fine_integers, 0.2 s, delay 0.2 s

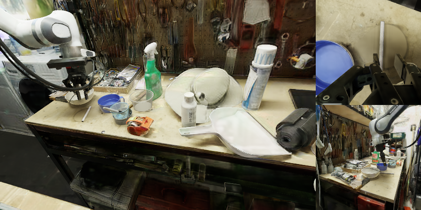R 486 -78 84, -27 -10 -96, -32 95 -1, 30. Camera -25 -613 447, 78 27 -56, 28 -96 -8
48604,-7776,8424,4561,-28181,767,3039

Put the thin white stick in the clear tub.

47406,-7966,3700,4536,-28604,548,2125
